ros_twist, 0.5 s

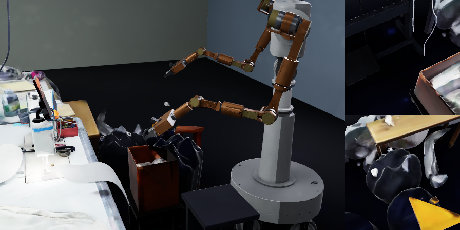R 745 -421 105, 81 2 -58, 2 -100 0, 84. L 677 461 32, 79 0 -62, -1 -100 -1, 84. Base. Head 36 50. Camera 282 2149 761, 15 -93 -34, -99 -16 0

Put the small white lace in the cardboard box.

right_twist: {linear: {x: 0.000, y: 0.000, z: 0.000}, angular: {x: 0.00, y: 0.00, z: 0.00}}
right_gripper: {position: 0.084}
left_twist: {linear: {x: 0.000, y: 0.000, z: 0.000}, angular: {x: 0.00, y: 0.00, z: 0.00}}
left_gripper: {position: 0.083}
cmd_vel: {linear: {x: 0.047, y: 0.016}, angular: {z: -0.091}}
head: {pan: 0.00, tilt: 0.00}
